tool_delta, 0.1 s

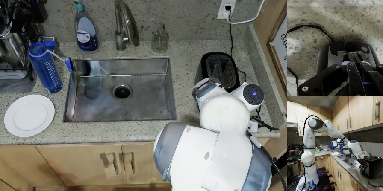R 334 1000 595, 0 93 37, -100 0 -1, 0. Camera 1096, 0 83 56, 100 0 0

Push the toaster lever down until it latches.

R502503507500500501500
